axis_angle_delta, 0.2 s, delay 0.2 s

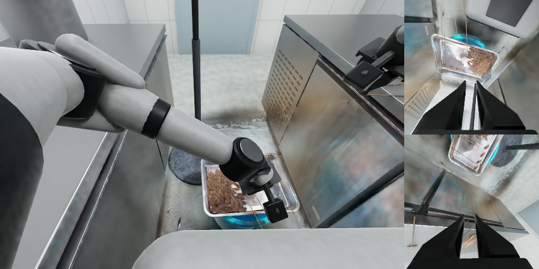R 451 -337 864, 28 -14 -95, 84 51 17, 21. L 331 -89 612, 22 -8 -97, -28 95 -15, 20. Base. Camera 68 59 1094, 70 -1 -71, -1 -100 0

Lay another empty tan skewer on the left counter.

right position: 1.4 -4.0 0.1; rotation: 0.01 -0.03 -1.00 10.3; gripper: 2.2
left position: -1.5 -3.7 -4.2; rotation: -0.89 0.30 -0.35 2.1; gripper: 2.1
base: 0.0 0.0 0.0
